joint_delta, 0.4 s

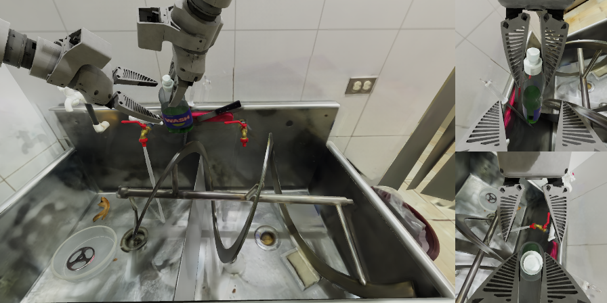R joints 89 -17 -109 -100 74 -41 27, 547 178 672, 46 46 -76, 78 19 59, 43. L joints 33 77 -16 -118 -30 30 -69, 550 228 654, 57 -59 -57, -79 -21 -58, 110. Base. Camera 52 28 838, 81 0 -58, -1 -100 -1

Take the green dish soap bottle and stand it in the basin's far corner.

R500500500500500500500457 L496502511498497499505501
